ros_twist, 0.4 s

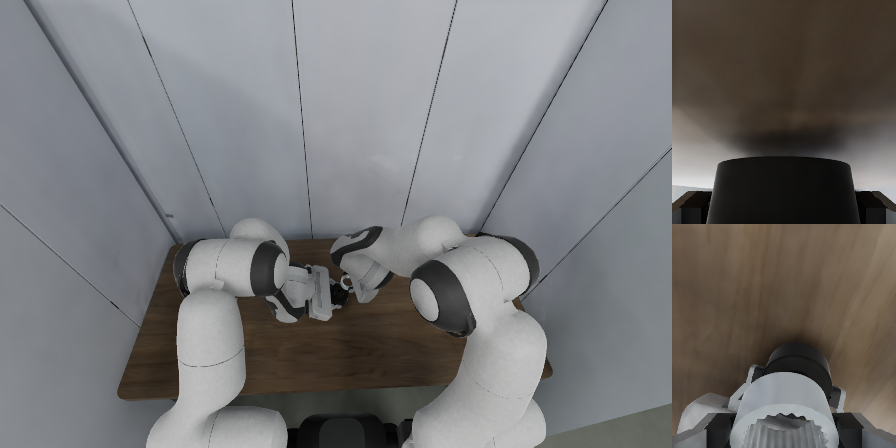R 472 -39 113, 3 43 -90, -96 -24 -15, 50. L 463 1 32, 4 -88 -47, 100 5 -1, 70. Camera -89 35 1067, 65 -3 -76, -4 -100 1

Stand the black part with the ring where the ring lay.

right_twist: {linear: {x: -0.011, y: 0.024, z: -0.050}, angular: {x: 0.00, y: 0.01, z: 0.01}}
right_gripper: {position: 0.039}
left_twist: {linear: {x: 0.001, y: 0.001, z: -0.013}, angular: {x: 0.00, y: 0.00, z: 0.00}}
left_gripper: {position: 0.059}
